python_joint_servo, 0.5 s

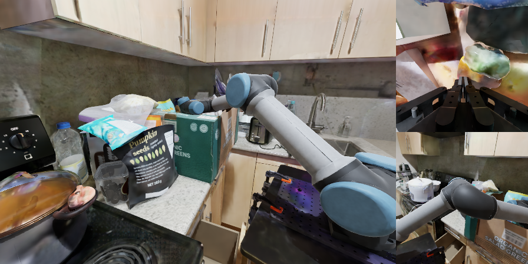R joints -205 -31 49 -103 -109 225, 764 -294 492, -21 -26 -94, 91 31 -29, 2. Camera 220 575 885, 50 -81 -31, -85 -53 1
arm.servo_j([-3.576, -0.541, 0.851, -1.795, -1.898, 3.936])
arm.gripper.move(0.002)

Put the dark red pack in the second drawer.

arm.servo_j([-3.576, -0.540, 0.853, -1.800, -1.899, 3.936])
